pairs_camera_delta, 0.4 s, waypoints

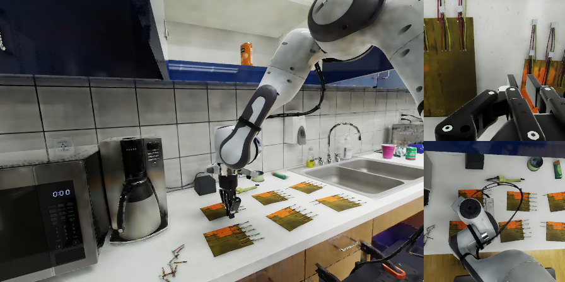R 73 289 676, 7 99 11, 41 7 -91, 18. Camera 424, -5 -99 -13

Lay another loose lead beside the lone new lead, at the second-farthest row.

position x=-136 y=+19 z=-106 rotation rx=-0.4 ry=-27.9 rz=-2.4 grip=-1
